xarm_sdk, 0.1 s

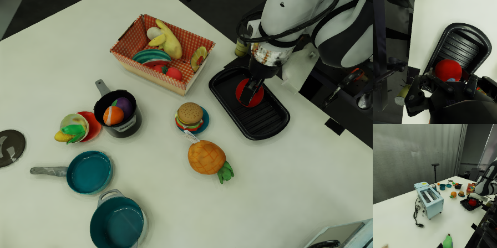R 374 -57 42, 0 -1 -100, 97 24 0, 88. Camera 791 121 650, -30 -34 -89, -74 67 0
arm.set_servo_cartesian([374.0, -57.5, 41.6, -179.8, 0.4, 104.0])
arm.set_gripper_position(850)

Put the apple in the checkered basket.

arm.set_servo_cartesian([378.9, -62.6, 34.8, -180.0, 0.0, 105.2])
arm.set_gripper_position(846)
